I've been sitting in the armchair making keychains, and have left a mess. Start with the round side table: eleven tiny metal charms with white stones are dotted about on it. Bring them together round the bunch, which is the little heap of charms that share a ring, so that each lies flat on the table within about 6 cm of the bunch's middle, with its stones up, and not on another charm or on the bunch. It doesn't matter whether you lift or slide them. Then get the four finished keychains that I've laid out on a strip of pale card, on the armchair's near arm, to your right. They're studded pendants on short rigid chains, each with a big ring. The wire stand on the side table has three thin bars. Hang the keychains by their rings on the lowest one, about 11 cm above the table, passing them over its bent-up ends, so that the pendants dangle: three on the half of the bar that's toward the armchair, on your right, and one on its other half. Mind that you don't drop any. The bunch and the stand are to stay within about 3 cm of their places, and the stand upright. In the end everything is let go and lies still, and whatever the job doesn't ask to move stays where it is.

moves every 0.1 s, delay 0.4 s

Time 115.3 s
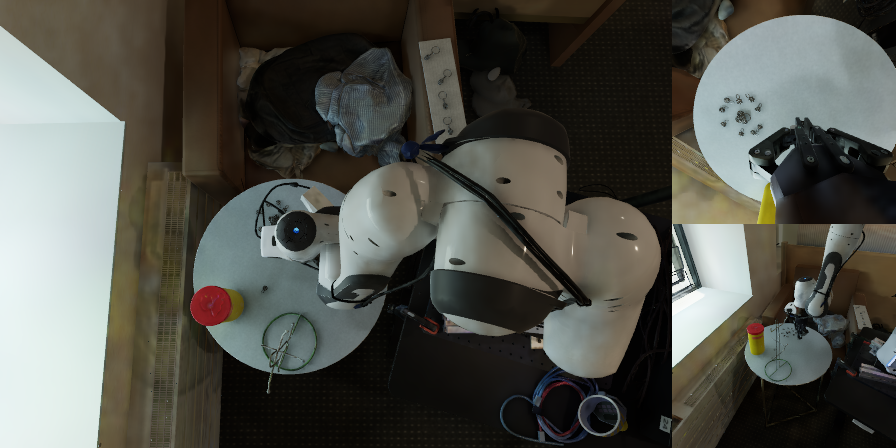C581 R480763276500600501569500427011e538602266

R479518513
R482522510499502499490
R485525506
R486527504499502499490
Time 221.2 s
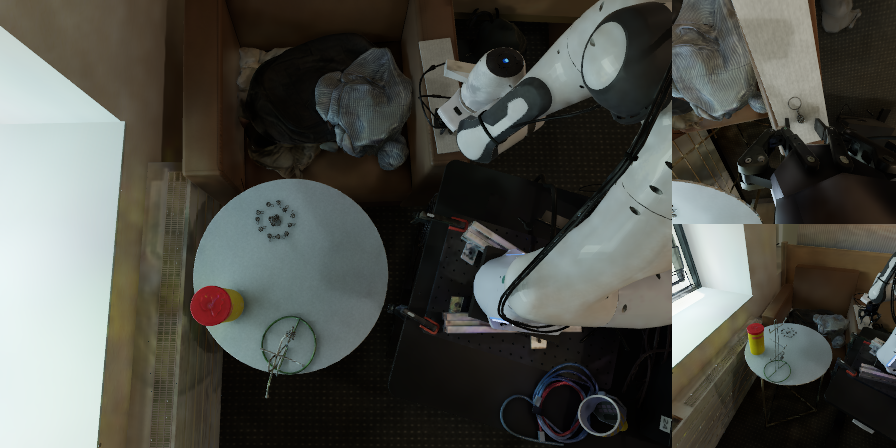C581 R577771353499600500598501482049e596606311

hold
hold
hold
hold
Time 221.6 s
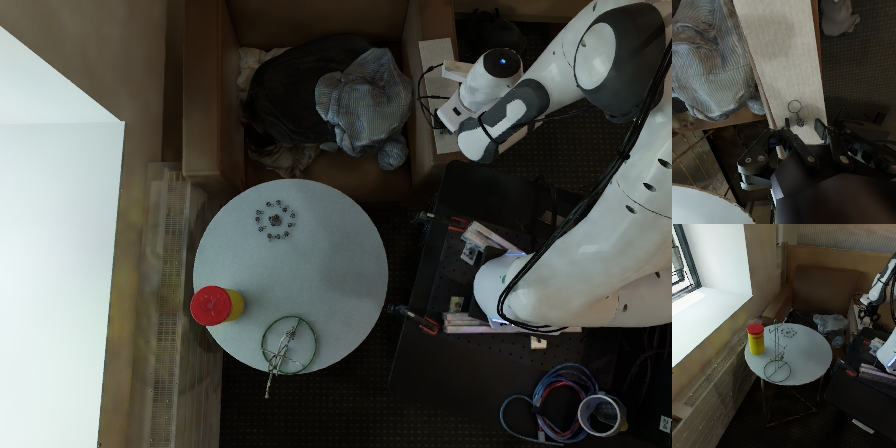C581 R578772355500600500599500484049e595607312

hold
R500500499500500500476
R500500499500500500476
R500500499500500500461
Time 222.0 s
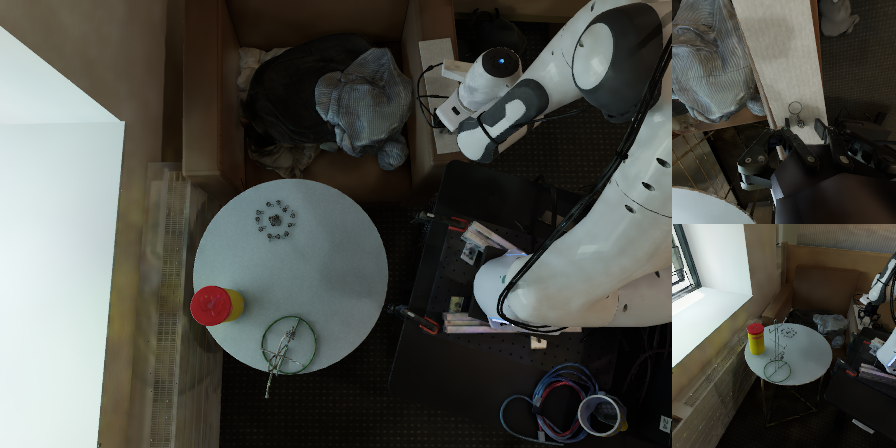C581 R577772355500600500599500483049e594607312

R502501497499500500477
R503501496499500499474
R503502495499500499485
R503493495499500499485
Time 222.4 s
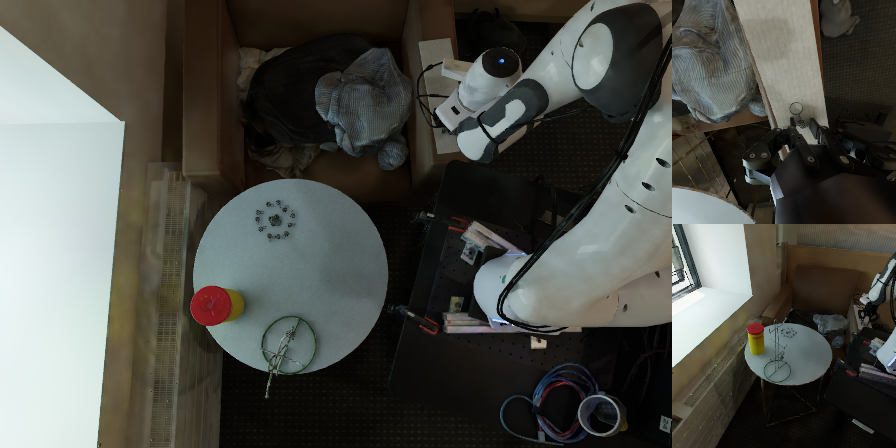C581 R577772356500600501599501483025e594607312

R503484495498500499485
R501463493
R498441492
R487428484
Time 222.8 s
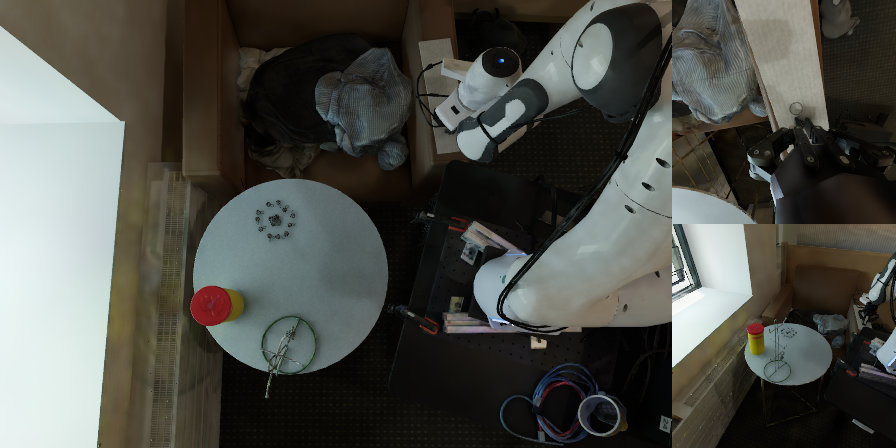C581 R577772356500600501599501483015e595606311

R478422474
R472436463
R469452456
R469467456
R469478457
